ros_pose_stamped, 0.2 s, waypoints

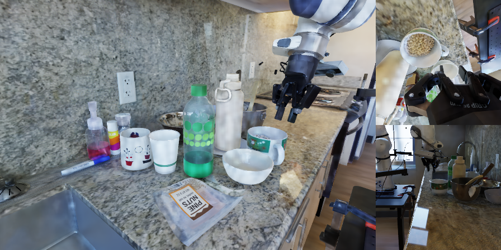R 371 -158 161, 5 34 -94, -88 47 12, 42. Camera 207 445 330, 62 -72 -32, -76 -65 0
pose: {position: {x: 0.3710, y: -0.1575, z: 0.1610}, orientation: {x: -0.498, y: 0.850, z: 0.136, w: 0.107}}
gripper: {position: 0.0424}

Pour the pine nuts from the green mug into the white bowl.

pose: {position: {x: 0.3731, y: -0.1869, z: 0.1517}, orientation: {x: -0.568, y: 0.796, z: 0.157, w: 0.137}}
gripper: {position: 0.0427}
